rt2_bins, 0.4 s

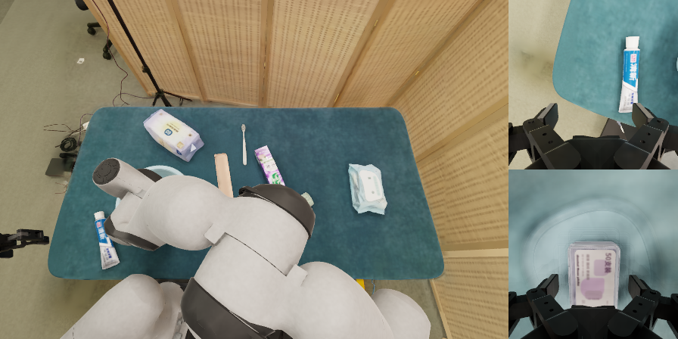R 329 335 27, 0 0 -100, -84 55 0, 83. L 152 586 204, 0 0 -100, 42 -91 0, 85. Camera 152 -23 857, 37 2 -93, 6 -100 0

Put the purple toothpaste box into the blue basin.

0 131 120 192 128 128 121 6 128 128 128 128 128 128 0
